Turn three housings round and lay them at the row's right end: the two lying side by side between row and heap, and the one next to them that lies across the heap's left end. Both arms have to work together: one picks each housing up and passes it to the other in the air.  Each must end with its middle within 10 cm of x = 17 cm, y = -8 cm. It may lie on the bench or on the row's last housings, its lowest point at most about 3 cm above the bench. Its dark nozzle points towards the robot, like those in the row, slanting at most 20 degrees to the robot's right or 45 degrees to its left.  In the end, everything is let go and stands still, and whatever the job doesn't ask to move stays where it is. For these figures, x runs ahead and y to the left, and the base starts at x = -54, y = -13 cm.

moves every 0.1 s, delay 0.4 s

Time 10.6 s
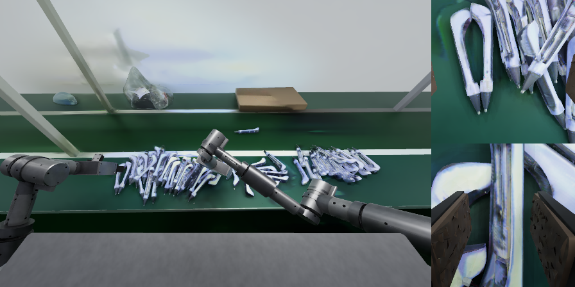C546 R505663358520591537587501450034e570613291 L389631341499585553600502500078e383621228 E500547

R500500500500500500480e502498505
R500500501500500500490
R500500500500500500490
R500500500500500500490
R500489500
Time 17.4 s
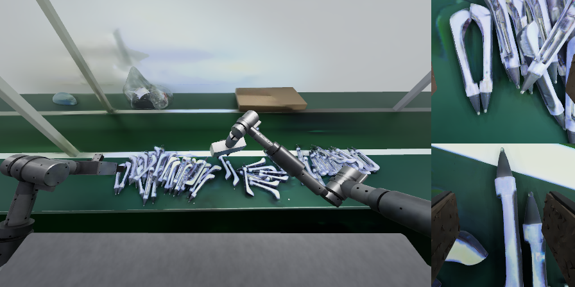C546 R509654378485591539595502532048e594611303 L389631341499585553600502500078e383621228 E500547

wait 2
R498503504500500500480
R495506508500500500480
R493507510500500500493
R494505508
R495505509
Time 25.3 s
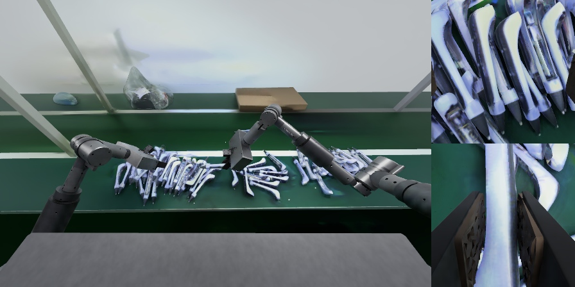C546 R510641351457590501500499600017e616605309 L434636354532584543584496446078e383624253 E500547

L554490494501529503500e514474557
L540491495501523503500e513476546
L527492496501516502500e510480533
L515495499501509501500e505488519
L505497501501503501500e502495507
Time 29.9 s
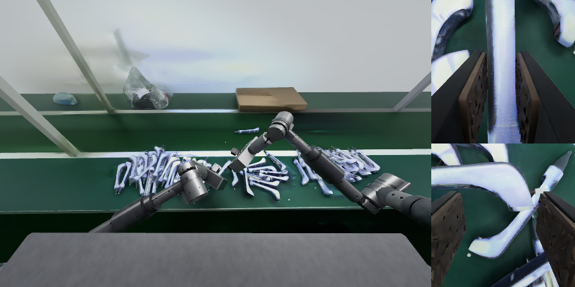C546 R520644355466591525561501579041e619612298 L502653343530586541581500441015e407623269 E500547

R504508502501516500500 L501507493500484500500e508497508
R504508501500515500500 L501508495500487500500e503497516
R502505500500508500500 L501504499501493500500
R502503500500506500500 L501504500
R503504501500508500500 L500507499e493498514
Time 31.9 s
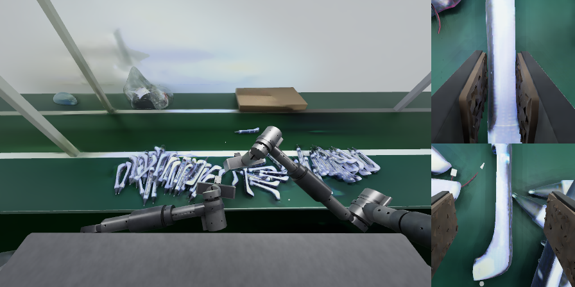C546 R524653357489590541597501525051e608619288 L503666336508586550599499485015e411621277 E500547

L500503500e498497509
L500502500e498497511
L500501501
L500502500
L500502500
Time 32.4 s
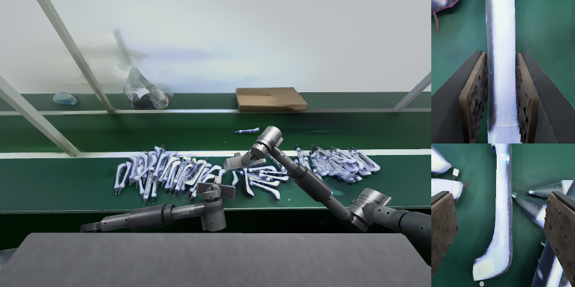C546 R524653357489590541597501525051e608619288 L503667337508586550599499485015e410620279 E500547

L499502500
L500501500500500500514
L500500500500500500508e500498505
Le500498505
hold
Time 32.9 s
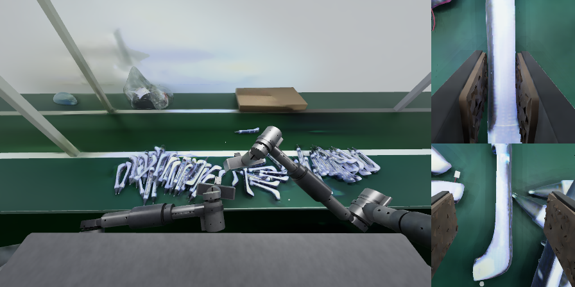C546 R524653357489590541597501525051e608619288 L503668337508586550599499485015e409620281 E500547

hold
hold
hold
hold
hold
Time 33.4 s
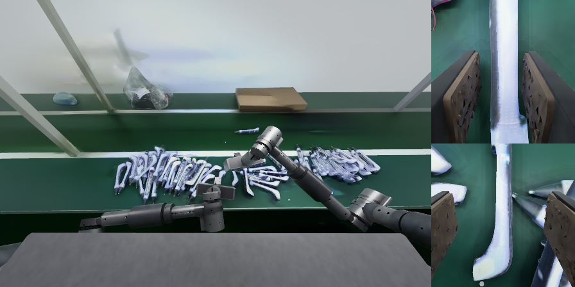C546 R524653357489590541597501525051e608619288 L503668337508586550599499485023e409619282 E500547

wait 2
R500505498500501500480 L500495500
R501510496500501500480 L500489500
R500511495500500500493 L500487500
R500511495 L501487500
R501511497 L501487500
R501512497 L500487501e502496510
R500512498 L498489500500508500500e488496513
R500513499 L497491500500516500500
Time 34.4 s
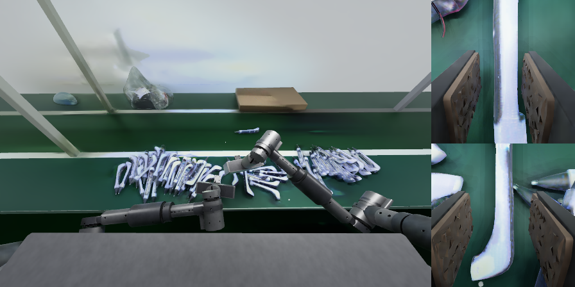C546 R525657356489590541597501524032e609620286 L502664337508586550599499486023e409619283 E500547

R500512500 L493493501500518500500
R500512500 L493493501500519500500
R500512500 L493494501500519500500
R501512500 L494494501500518500500
R500507500501500500480 L494494501500518500500
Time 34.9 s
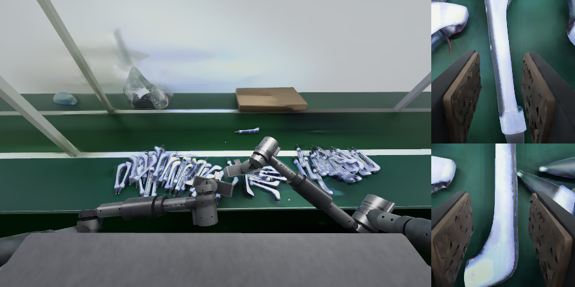C546 R525663355489590541597501524032e610621283 L503658337516586548596499470023e404617288 E500547

R500502500501500500480 L493493500500518500500
R500500500500500500491 L495493503500513500500
R500500500500500500492 L497494505500508500500
R500500500500500500492 L498494506500507500500
L498494505500508500500
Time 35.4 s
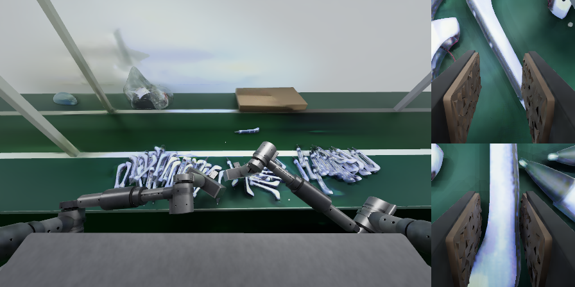C546 R525668355489590542597501524021e611621281 L499655336531587539579499439023e390614294 E500547

R500494500 L499494505500508500505
R500489499 L499495505500507500500e495496505
R500487500 L499494506501507500500e495496504
R500487501 L499494505500507500500
R499487500 L499494505500507500500
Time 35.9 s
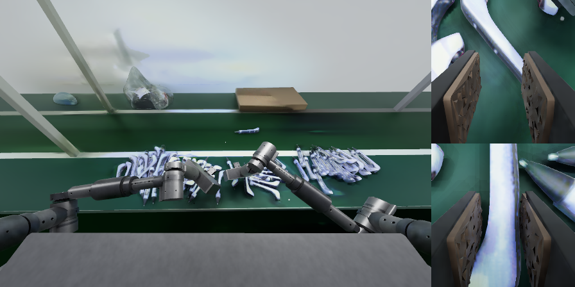C546 R525668355490590542597500524021e611621281 L498652338537587533567499426025e383610299 E500547

R498486500 L499494505500507500500
R497488500500494500490 L498494505500507500505
R496489499500488500490 L498494505500508500505
R495491499500485500490 L499494505500508500500
R495491500500483500490 L499494505500507500500
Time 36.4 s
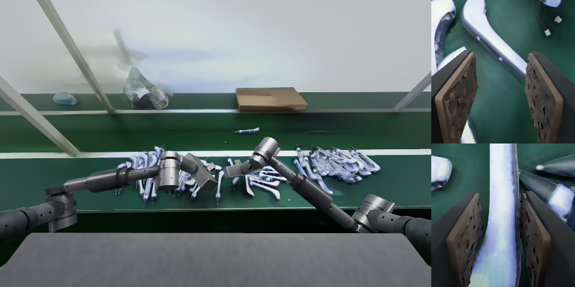C546 R525662355490590542597500523021e610621283 L498649341542587527556499417028e380607302 E500547

R495491499500483500490 L499493505501507500500
R495491499500483500490 L499491505501507500500
R495491500500482500490 L499491506500507500506
R495491500500482500490 L499491506500508500506
R494492499500483500490 L498491505500508500500
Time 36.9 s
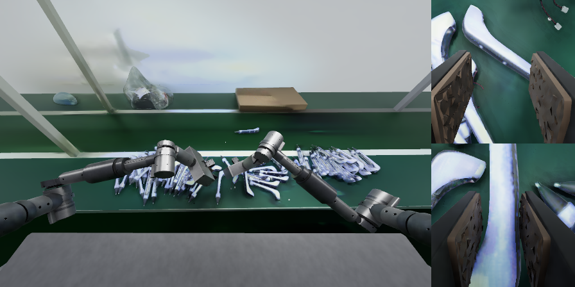C546 R522657353480591537588500547021e614618287 L497646343545587521544499410032e377603307 E500547

R495492499500483500490 L498491505500507500500
R495491500500483500490 L499490505500507500500
R495490500500483500490 L499490505500507500500
R495490499500483500490 L499491505500507500506
R495491499500483500490 L499491505500507500506
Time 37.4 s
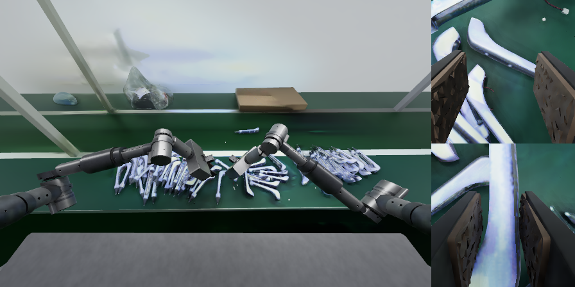C546 R518652352468590529567500574021e619614294 L496641345548587515530499405038e375598311 E500547

R495491499500482500490 L499491505500508500500
R495491499500482500490 L499491505500508500500
R495490499500483500490 L499490505500507500500
R496490499500483500490 L499491505500507500500
R496491500500483500490 L499491505500507500506
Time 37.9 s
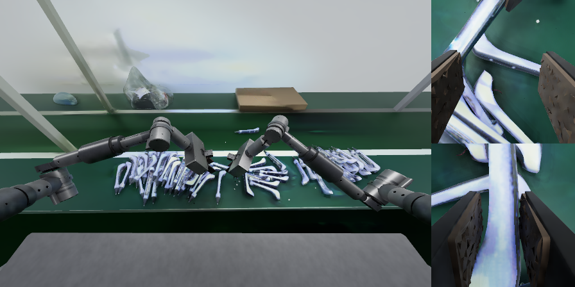C546 R515647351461590517539500592021e621610301 L496637347550586508516499401044e375594316 E500547

R495491500500483500490 L498491505501507500506
R497494500500490500490 L499494503501504500500
R499497500 L500498501
hold
hold
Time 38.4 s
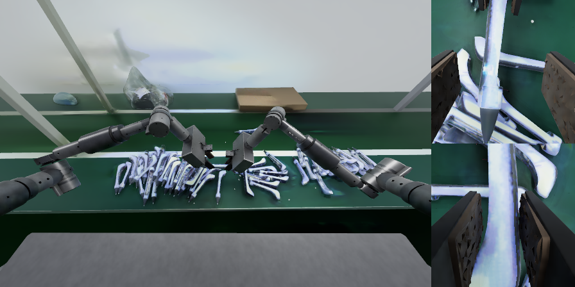C546 R513642351457590503506499600020e621605308 L496632350550586501502499400049e375590319 E500547

hold
L502506500500500500485
L504511500500500500485
L504513500500500500495
L505513500
L503509500
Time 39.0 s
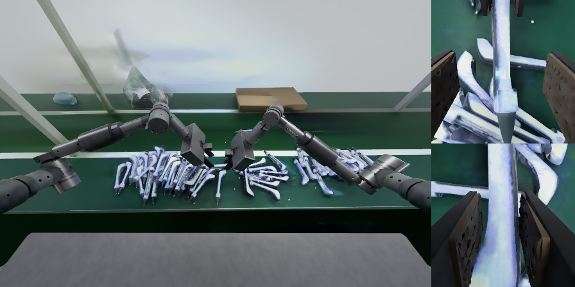C546 R512641351457590501500499600020e620603310 L495631351550587500500500400045e375589320 E500547

L504508500499500500494
L506511500500500500494
L508513499
L507512499
L504507499500501500479
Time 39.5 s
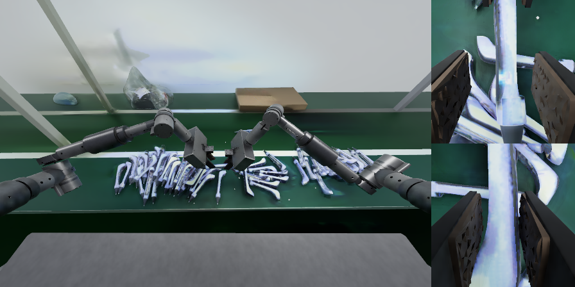C546 R512641351457590501500499600020e620603310 L497636352550587501501500400034e376590320 E500547

L501501500500500500479
L500499500500500500493
L500500500500500500495
L500500500500500500495
L500500500500500500494
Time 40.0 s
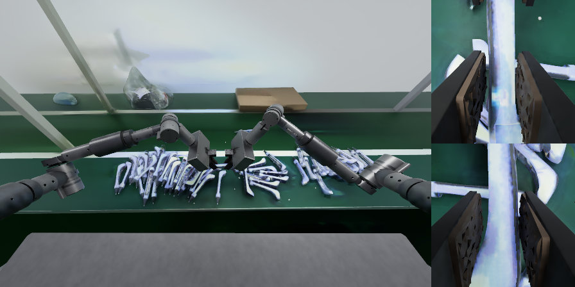C546 R512641351457590501501499600020e620603310 L500641351550587500500500400016e378592319 E500547

R500500500500501500517 L500500500500500500504
R500499500500500500517
R502494500500500500506 L500506500500498500500
R503488500 L500511500500495500500
R503487500 L499511498500490499500
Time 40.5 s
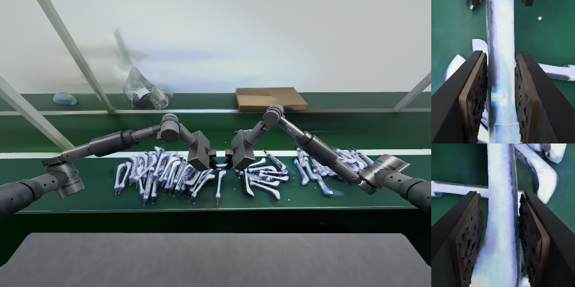C546 R512641351457590501501499600020e620603310 L500641351550587500500500400015e379592319 E500547

R503486501 L498509496501486498500
R507494499500508500500 L497507494501484498500
R510502496500515500500 L497506494502483498500
R511505495500517500500 L497507493502483498500
R511505495500518500500 L497507492502482498500
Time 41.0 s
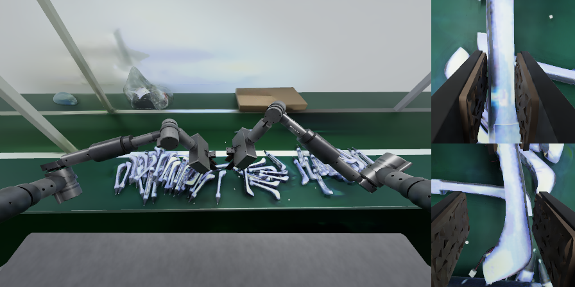C546 R514637351458591501501500600037e621603310 L499645352550586507512501401015e377595315 E500547

R510505495500517500500 L496507493502482498500
R510505495500517500500 L496507492501483498500
R510506495500517500505 L496507493502483498500
R510506495500517500505 L497506493502483498500
R510506496500517500500 L497506492501483498500
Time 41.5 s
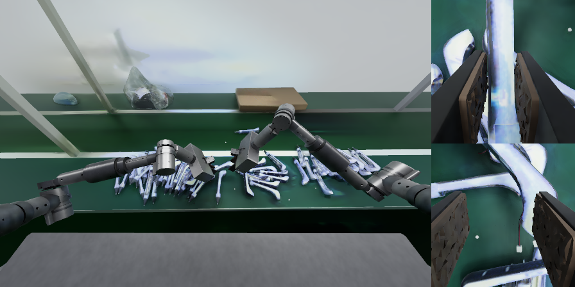C546 R519638349459591512529500596037e624606304 L498648349548583527544503410015e376604304 E500547

R510506496500518500500 L497505492502482498500e515519469
R509507495500518500500 L497506492502482498500e517517469
R508508495500517500500 L498506492501483497500
R509508495500517500500 L497506492501483498500
R509508496500517500500 L497506492502483498500
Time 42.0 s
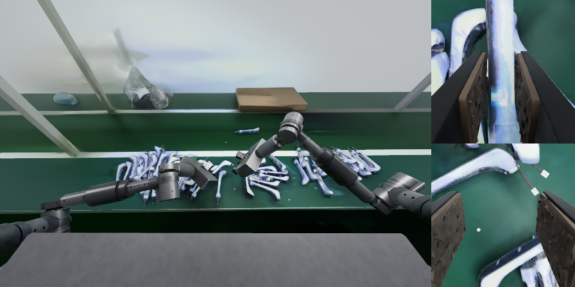C546 R525641347466591525559500581041e626610297 L496651346540580545571504430015e380614291 E500547

R508508496500517500505 L498506493502483498500
R508508495500517500505 L498506493501483498500
R504505497500510500500 L499503496501490499500
R504504497500509500500 L499504497501493499500
R506505497500512500500 L499506496501492499500
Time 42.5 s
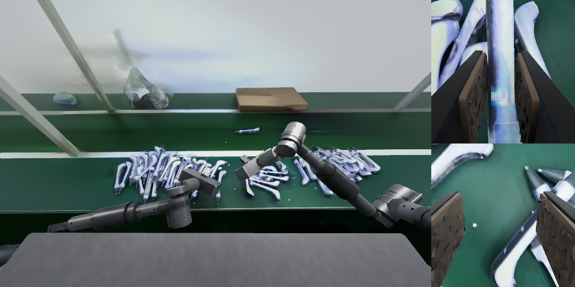C546 R530645346476591535582500557043e624615289 L494653342526577559590502457015e389620278 E500547

R505505497500510500500 L499506497500494499500
R504505498500509500500 L500506498
R505505498500510500500 L500507499
R504504497500509500500 L499507499
R503503498500508500500 L499506500
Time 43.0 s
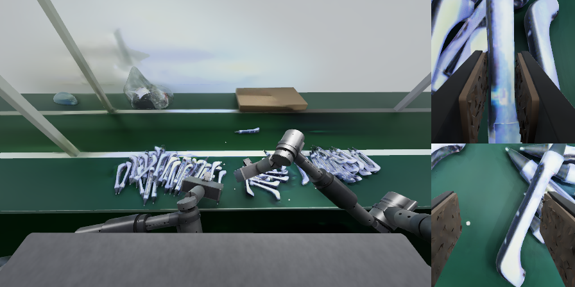C546 R533648344484591539593500537046e621618284 L493656340517575564597500475015e395622272 E500547

R503503498500507500500 L500506500
R503503498500507500500 L500505500
R503502499500506500500 L500504500
R502502499500505500500 L500504500
R503502498500505500500 L500504500
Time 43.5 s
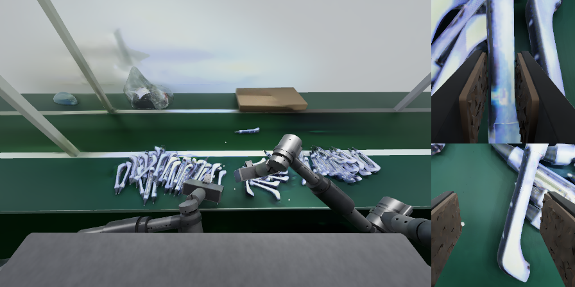C546 R535650343490591541598500522046e618620281 L493659340516575564597499476015e395623271 E500547

R502502499500505500500 L500504500
R502502499500504500500 L500503500
R501501499500503500505 L500502500
R502501499500503500505 L500502500
R502501499500504501500 L500502500
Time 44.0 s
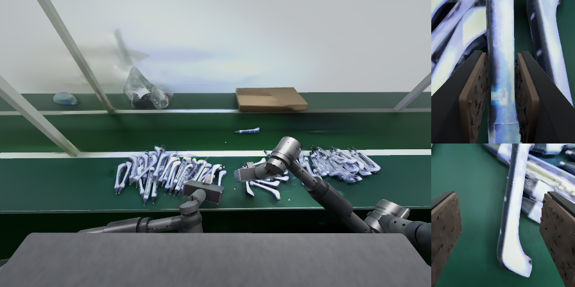C546 R536651342495591542599500512046e616621279 L494662340516575564597499476015e395623270 E500547

R501501499500504501500 L500503499
R501501499500503500500 L500503500
R502501500500503500500 L500502500
R502501500500503500500 L500502500
R501502499500503500500 L500503500
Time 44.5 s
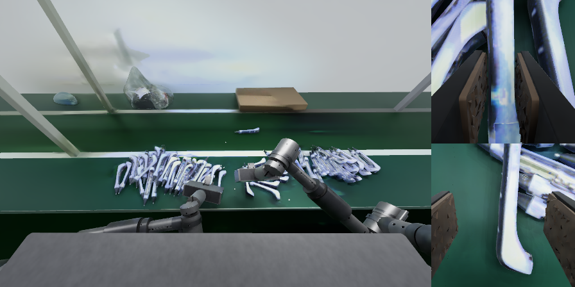C546 R537652341497591542600501505051e615622278 L494663340516575564597499476015e394623270 E500547

R501502499500503500500 L500502500
R502501499500503500500 L500502500
R502501499500504500500 L500502500
hold
L500501500500500500514
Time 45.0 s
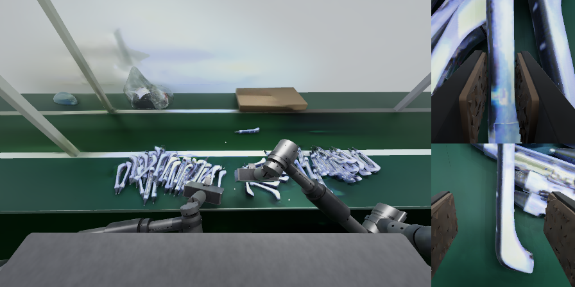C546 R538653341499591542600501500051e614622277 L494664340516575564597499476015e394623270 E500547

L500500500500500500508
L500500500
hold
hold
hold
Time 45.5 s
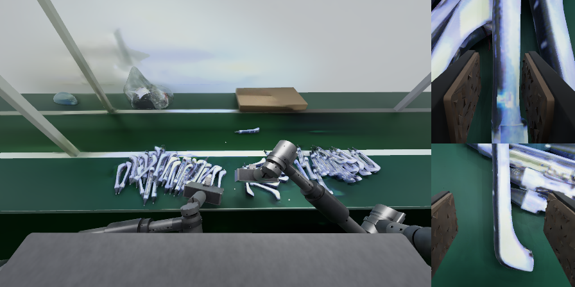C546 R538653341501591542600501496051e613622276 L494665340516575564597499476024e394623270 E500547

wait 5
R500505499500499500480 L500495500
R500509497501498500480 L500489500
R500511497501498500493 L500487500
R500512497 L500487500
R500512497 L500487500
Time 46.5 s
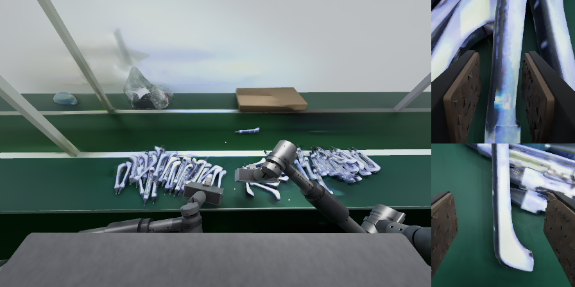C546 R538653341501591542600501496051e613622276 L494665340516575564597499476023e394623270 E500547

R500511497500498500500 L500487500
R500511499 L501490501500504501500
R501512500 L501494502500508501500
R500512500 L501495503499509501500
R499512500 L500495503499508501500
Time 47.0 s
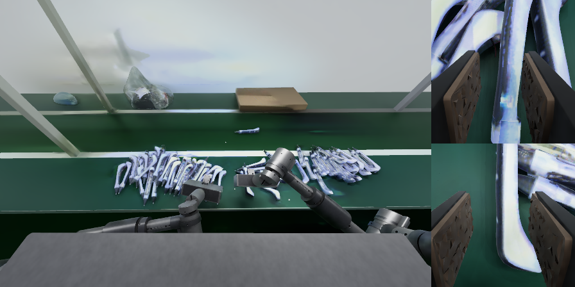C546 R537659339499590543600502499032e615623273 L492659339515575564597500477023e394623271 E500547

R499511500 L501494503500508501500
R500500500500500500500 L500500500500500500500
R500500500500500500500 L500500500500500500500
R498499501
hold
